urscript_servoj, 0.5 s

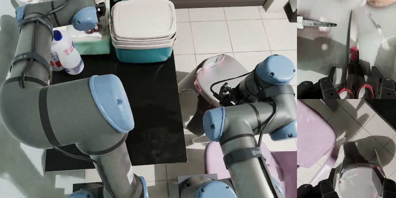R joints -86 -63 -131 -76 90 -129, 300 -314 186, 0 0 -100, 74 67 0, 56. L joints -81 -117 -85 -56 91 -3, 720 189 156, 20 4 -98, 20 -98 0, 56. Camera 78 14 972, 32 -5 -94, -7 -100 3
servoj([-1.4954, -1.1016, -2.2823, -1.3297, 1.5759, -2.2446]) # right
rq_move(91) # right
servoj([-1.4085, -2.0457, -1.4823, -0.9775, 1.5844, -0.0551]) # left
rq_move(92) # left

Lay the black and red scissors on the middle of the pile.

rq_move(92) # right
servoj([-1.4086, -2.0480, -1.4842, -0.9730, 1.5858, -0.0613]) # left
rq_move(214) # left
